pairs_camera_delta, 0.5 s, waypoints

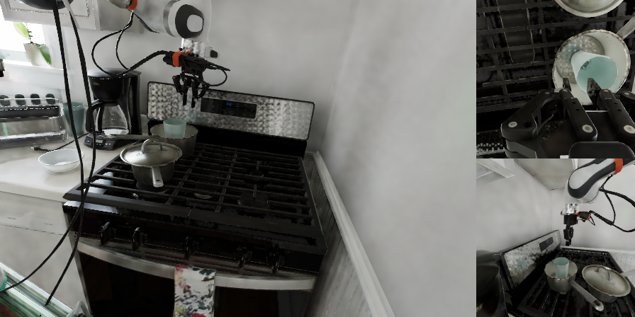R -182 -205 935, -19 87 46, -96 -27 11, 30. Camera 480, 10 -90 -41

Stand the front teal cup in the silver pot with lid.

position x=-6 y=+5 z=+0 rotation rx=+0.3 ry=-0.1 rz=+1.4 grip=-1
